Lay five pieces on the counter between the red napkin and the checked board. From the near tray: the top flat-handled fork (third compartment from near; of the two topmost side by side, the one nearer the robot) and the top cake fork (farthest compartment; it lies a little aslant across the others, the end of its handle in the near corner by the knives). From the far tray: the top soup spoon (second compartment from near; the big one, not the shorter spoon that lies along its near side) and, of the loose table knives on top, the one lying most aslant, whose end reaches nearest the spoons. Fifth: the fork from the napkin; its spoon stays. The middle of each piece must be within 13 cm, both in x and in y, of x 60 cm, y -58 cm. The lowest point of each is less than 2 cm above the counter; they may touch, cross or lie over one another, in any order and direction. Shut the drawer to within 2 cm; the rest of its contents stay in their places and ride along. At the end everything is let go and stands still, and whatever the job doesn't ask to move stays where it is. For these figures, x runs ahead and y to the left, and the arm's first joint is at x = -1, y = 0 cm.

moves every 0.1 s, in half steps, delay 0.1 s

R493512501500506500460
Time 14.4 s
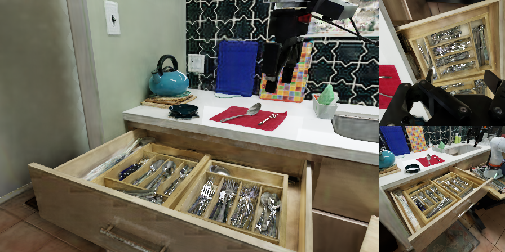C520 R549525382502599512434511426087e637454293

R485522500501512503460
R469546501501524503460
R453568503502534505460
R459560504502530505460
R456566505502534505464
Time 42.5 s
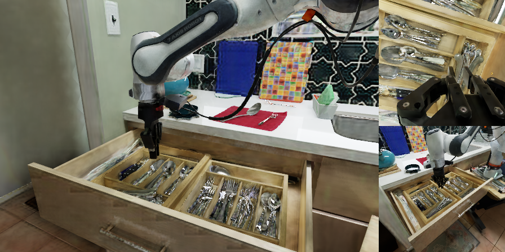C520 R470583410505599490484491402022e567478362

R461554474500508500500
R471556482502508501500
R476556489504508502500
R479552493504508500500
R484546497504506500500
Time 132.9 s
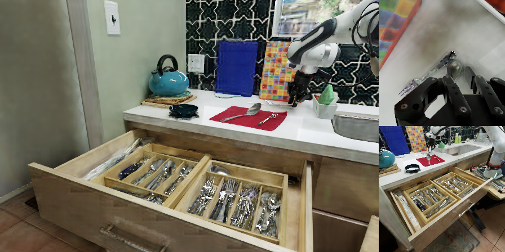C520 R624571525493596527526528407030e622487389

hold
hold
hold
hold
hold
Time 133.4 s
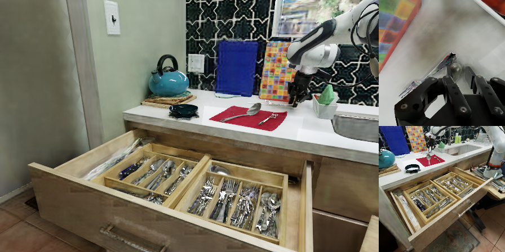C520 R625571525493596527525528407030e622488389

hold
R502488496
R501478492
R502462486
R503448479
R495424456
R487404435
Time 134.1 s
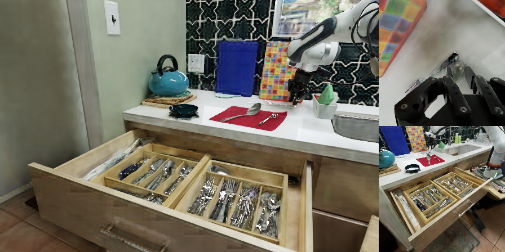C520 R625567526494595529525530408030e621486388

R470414410495500502489
R457430391493502501489
R445452379492504503493
R435474375491514505500
R432488378494524508500
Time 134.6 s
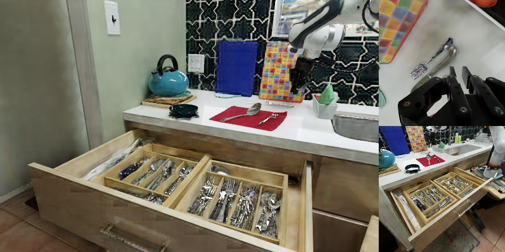C520 R620553518494595529522530407020e619475380

R439496387495528506500
R441500386497532507500
R444500385497536507500
R450498390498534505500
R451496388498534505500
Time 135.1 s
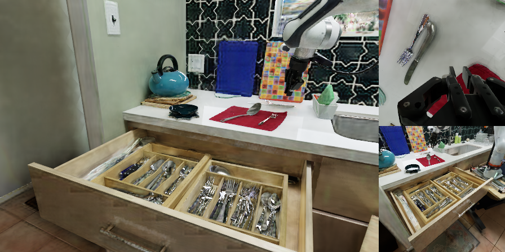C520 R606553502495596528500528404020e614463368

R449494388498536505500
R453494394498534505500
R451494393498534505500
R450494392499536506500
R455494399499532506500
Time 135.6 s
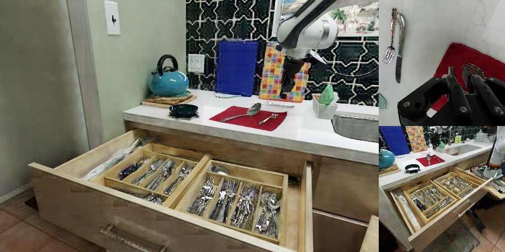C520 R596553490496596527479526406020e611457358

R454496396499534506500
R453496394499536506500
R457496400500534504500
R454494398500534504500
R452494397499534506500
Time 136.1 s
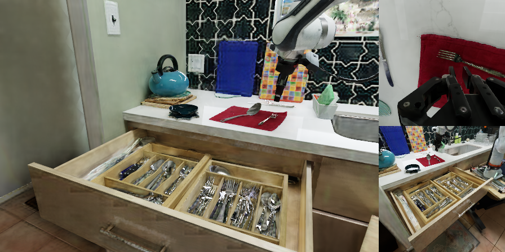C520 R586553477499596527457524413020e609453348

R455494401499532506500
R453496400499532506500
R451496399499534506500
R456498403500532504500
R455500401500534504500
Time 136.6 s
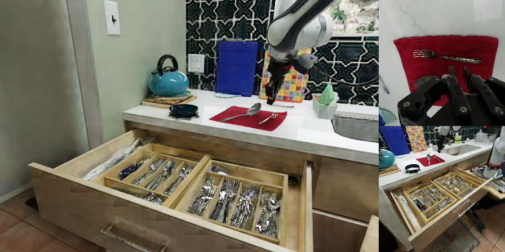C520 R575553464500597526438520424020e608450340

R454502398500534504500
R460502403500532504500
R458506402498534504500
R459510401498536505500
R465512406498532504500
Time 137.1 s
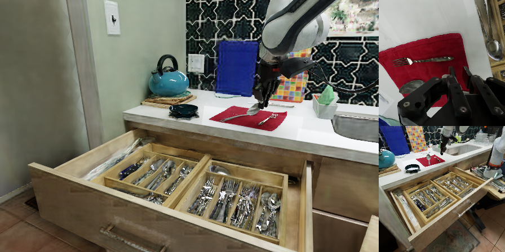C520 R563554451501597526421517440020e607448332

R464516403498534504500
R464520403498534504500
R469520407498532504500
R468526409499534502500
R470530410499536502500
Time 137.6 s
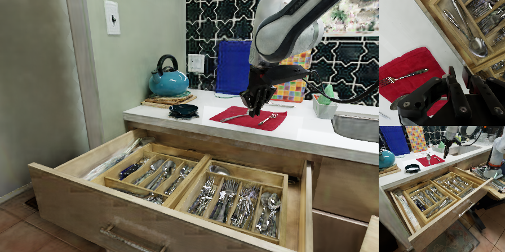C520 R553558438501597524409511459020e606448327

R474530416499534502500
R474536416499534502500
R473540418500534504500
R477540424501532503500
R477546424501532503500
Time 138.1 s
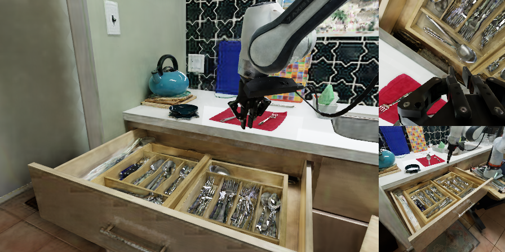C520 R544564425503598521402507481020e604448325

R474552425500534504500
R476552432500532504500
R476560432500534504500
R473566433498536504500
R475564438498532504500
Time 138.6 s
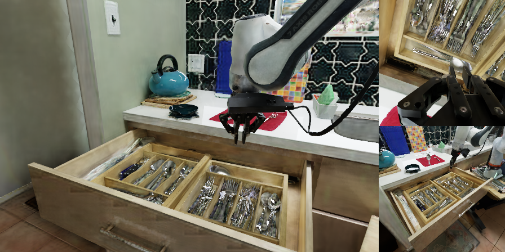C520 R536573413504598520400503504020e602448325

R473566438498532504500
R471568437498534505500
R474564440498532505500
R476572441498524504500
R477578444499518502500
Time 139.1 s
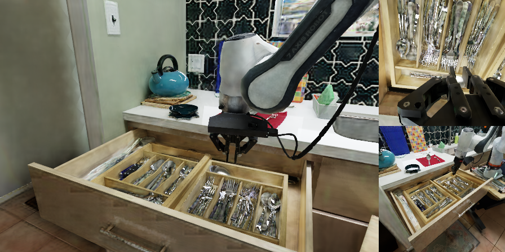C520 R529584403504598519403499525020e599449331

R478582446499514502500
R483584455497508501500
R491578467
R496568479
R499554488
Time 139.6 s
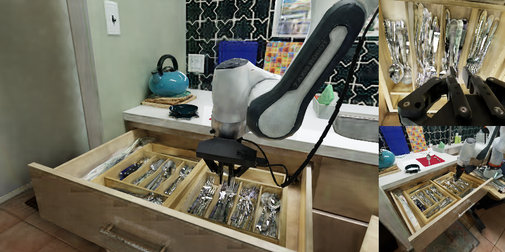C520 R524597396504598518405498532020e594453341

R500544496
R500536500
R502528501
R503524499
R504522500
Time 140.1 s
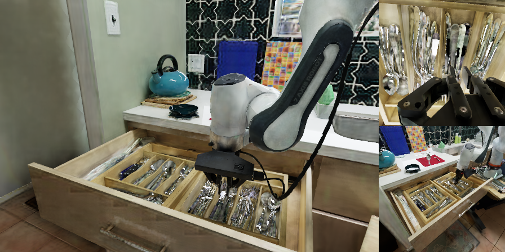C520 R524605396504598518406498533020e591456348

R504520500
R504520500
R505516498
R505510498
R504506495
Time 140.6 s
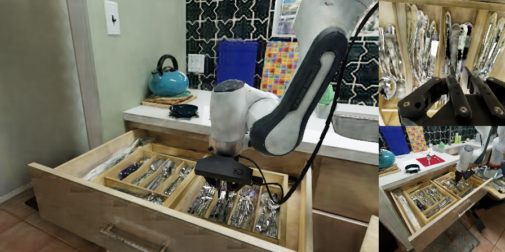C520 R524609396504598518406498533020e590458351

R504502495
R504500495
R506498496
R506498496
R506498496
R506498496
R506498496
R505498498
R505498498
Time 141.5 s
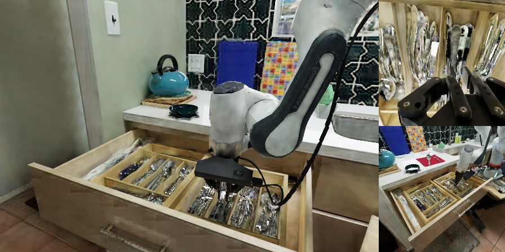C520 R524609396504598517405498533020e589458352

R504496500
R503496499
R502496501
R502496501
R502496501
R502496501
hold
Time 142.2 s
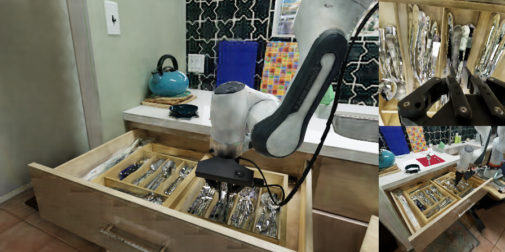C520 R524609396504598518405498533020e590458352

hold
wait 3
R500508500
R502516501
R502524501
R498530499
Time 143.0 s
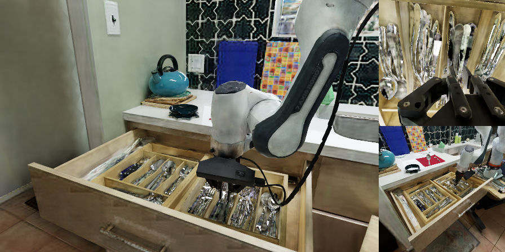C520 R525609396504598518405498532020e590458351

R495534498
R493536497
R492536499
R490534502
R488532503
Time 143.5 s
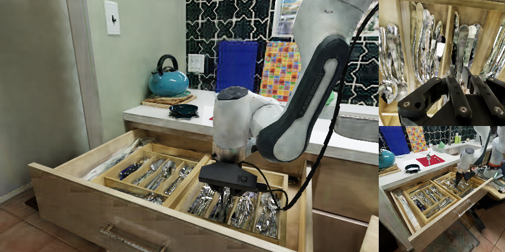C520 R526612395504598519405498531020e589459353

R488530503
R488532501
R490532502
R493530501
R493528501
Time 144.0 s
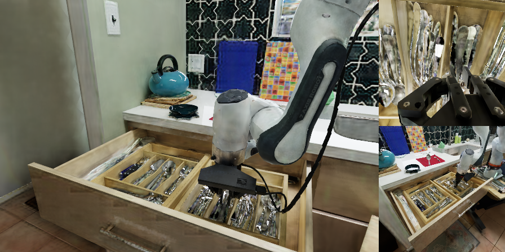C520 R525614396504598519405497531020e588460354

R493526501
R496524500
R496524500
R496522500
R497516501
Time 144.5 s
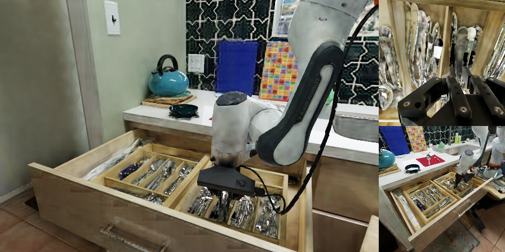C520 R525616396504598518405498532020e587461355

R497508501
R499508502
R499508502499500497479
R499508502499500497479
R500508500499500497483
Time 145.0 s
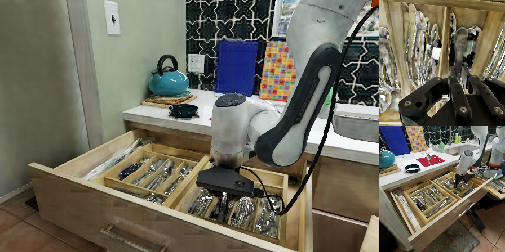C520 R524616396504598518405497532013e586462356

R504508500499502497490
R504508500499502497491
R504508500499500497491
R504508500
R504508500
R504508500
R504508500
R504508500
R504508500
R504502500
R504494500
R504488500
R504480500
R504470500
R504460500
R504448500
R506434501
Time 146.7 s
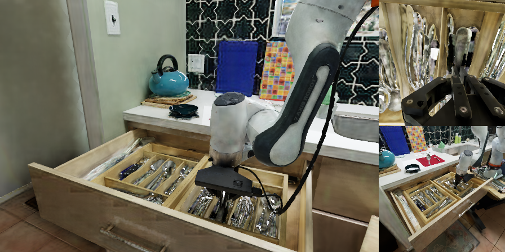C520 R524616396503598517406497533009e587461356

R511424500
R513418499
R520432496
R522448495
R523464493
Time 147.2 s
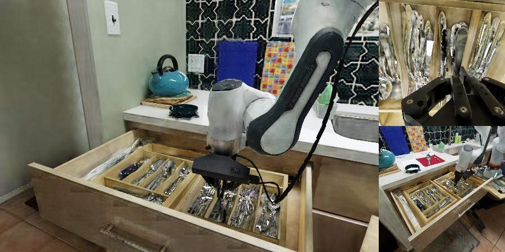C520 R522608397503598518406497533009e589458351

R521474492
R519476491
R518476493
R515476496
R512480499
